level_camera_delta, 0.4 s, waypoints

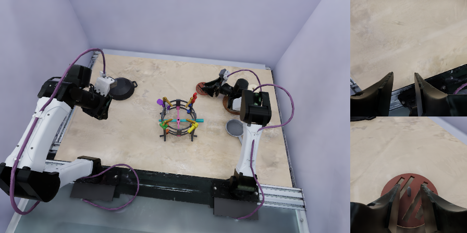R 187 819 634, -88 1 48, 48 2 88, 31. L -281 661 365, 22 91 36, 86 0 -51, 34. Camera 864, 2 88 47, 100 -2 0

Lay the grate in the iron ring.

R500500500501501500469 L502498500500500500499
